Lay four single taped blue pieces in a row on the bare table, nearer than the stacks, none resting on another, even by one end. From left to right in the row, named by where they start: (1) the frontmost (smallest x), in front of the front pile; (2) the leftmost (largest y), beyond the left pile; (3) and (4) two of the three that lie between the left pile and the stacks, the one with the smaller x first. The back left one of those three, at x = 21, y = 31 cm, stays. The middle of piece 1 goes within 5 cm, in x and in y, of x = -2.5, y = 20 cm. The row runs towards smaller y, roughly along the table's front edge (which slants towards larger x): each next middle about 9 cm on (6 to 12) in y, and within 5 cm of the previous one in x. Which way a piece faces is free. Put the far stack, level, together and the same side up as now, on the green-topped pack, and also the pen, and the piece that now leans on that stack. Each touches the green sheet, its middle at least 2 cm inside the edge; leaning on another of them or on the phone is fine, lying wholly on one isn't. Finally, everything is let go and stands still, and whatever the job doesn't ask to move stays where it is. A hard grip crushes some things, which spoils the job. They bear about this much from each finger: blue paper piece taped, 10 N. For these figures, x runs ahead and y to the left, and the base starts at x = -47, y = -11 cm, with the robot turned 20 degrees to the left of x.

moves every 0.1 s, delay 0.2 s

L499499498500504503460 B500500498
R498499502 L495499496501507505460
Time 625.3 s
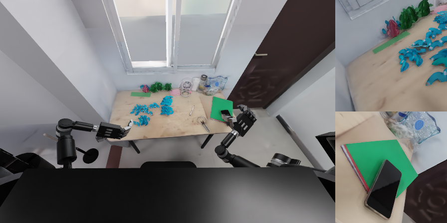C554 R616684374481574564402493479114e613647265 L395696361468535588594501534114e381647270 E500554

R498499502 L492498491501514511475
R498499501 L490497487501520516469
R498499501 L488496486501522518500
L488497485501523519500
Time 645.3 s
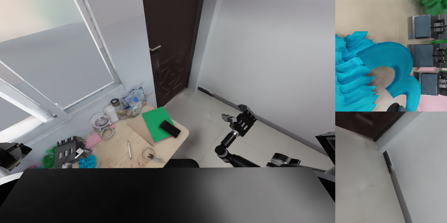C554 R616683372481575564403494479114e613646263 L360696310505600505410502544021e337620265 E500554

L511494504
L524489508500502500500
L536486513500504500500
L548488522501509499500
L557492528501514499500
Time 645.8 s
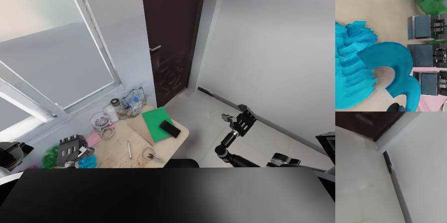C554 R616683372481575564403493479114e613646263 L369692313503600504411501546021e338621267 E500554

L559496531500516499500
L559498532500517499500
L559499533501518499500
L559499533500518499500
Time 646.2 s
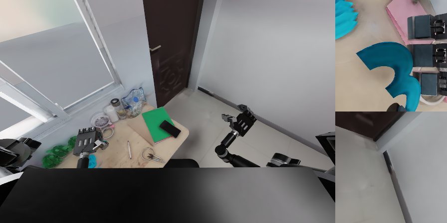C554 R616683372481575564402493479114e613646263 L394690326505600503424502565021e343623274 E500554

L558498533500518500500
L558498533501518500500e510502516
L558499533501518500500e512502516
L558499532500518500500
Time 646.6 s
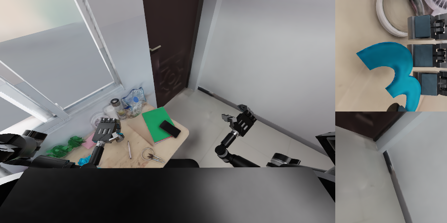C554 R616683372481575564402493479114e613646263 L416689338507600502443502582021e347623281 E500554

L558498533500518499500
L558498532500518499500
L558498533500517500500
L558498533500517500500
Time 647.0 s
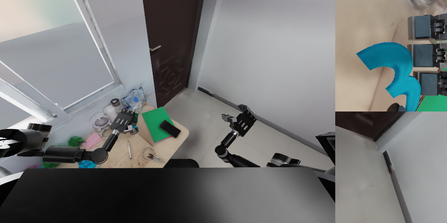C554 R616683372481575564402494479114e613646263 L444689354507600500471502596021e354623291 E500554

L550498528501515500500
L542498524501513500500
L528499516500509500500
L517499509500505500500
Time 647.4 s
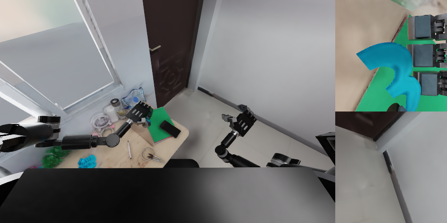C554 R616683372481575564402493479114e613646263 L464689365507600499490502600021e363623299 E500554

L508500504
L502500501
hold
hold
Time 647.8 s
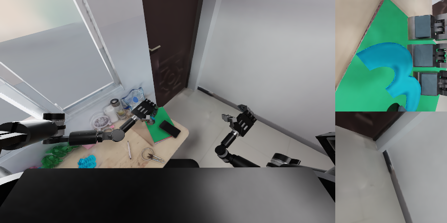C554 R616683372481575564402493479114e613646263 L470689368507600498497502600021e368623302 E500554

L500506500
L500511501
L500521502
L500530502
L500525501
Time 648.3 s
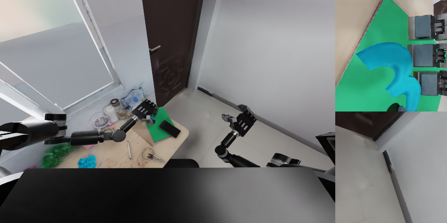C554 R616683372481575564402493479114e613646263 L470693369508600498497502600021e371624302 E500554

L501518501
L501513500
L501509500
L500502501501500500510
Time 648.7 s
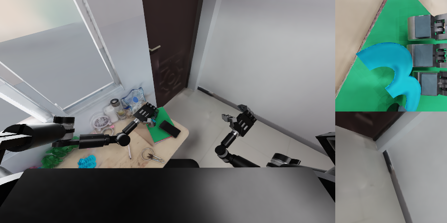C554 R616683372481575564402493479114e613646263 L470702370507600499497502600021e376627300 E500554

L499497501501500500510
L499495501500500500512
L500495501500500501511
hold
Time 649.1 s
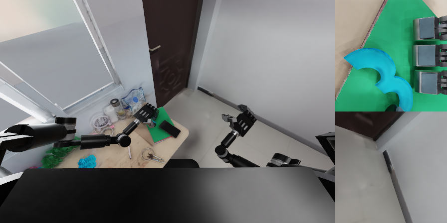C554 R616683372481575564402493479114e613646263 L470702370507600499497501600039e377628300 E500554

hold
hold
hold
L500494500
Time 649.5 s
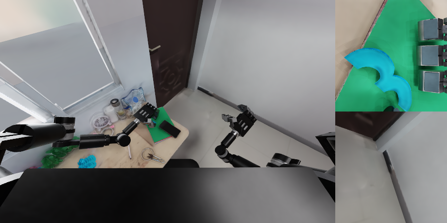C554 R616683372481575564402493479114e613646263 L470702370506600499497501600041e376627300 E500554

L499487500
L498475498
L496465497
L484473487499497499530
L472485476498494499530
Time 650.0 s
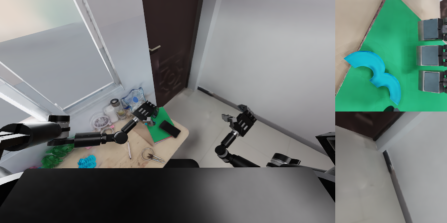C554 R616683372481575564402493479114e613646263 L470691369506600500497501600041e368624300 E500554

L459492464498492499508
L450495455498490499500
L446497452498490500500
L445495450499490499500
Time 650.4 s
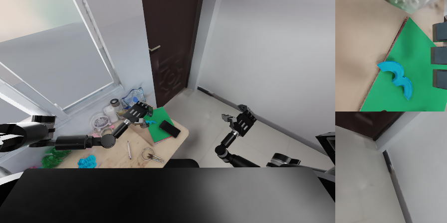C554 R616683372481575564403493479114e613646263 L454685355508600499486502599071e354620295 E500554

L445495450499489499500
L445495450498490500500
L445495450498490500500
L445495451499490500500e477491471
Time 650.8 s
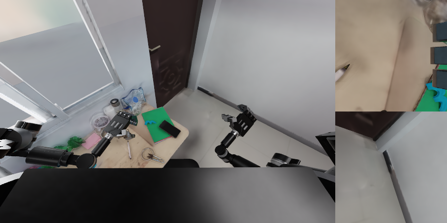C554 R616683372481575564403493479114e613646263 L430683333509600498471505595071e341616285 E500554

L446495450499490500500e480491472
L446495449499490500500
L446494449499490500500
L446494450499490500500
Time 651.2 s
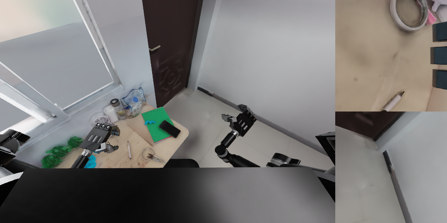C554 R616683372481575564403493479114e613646263 L410680315509600498458506590071e333612275 E500554

L447495451498490500500
L447494451498490500500
L455495458499491500500
L463496464499493500500
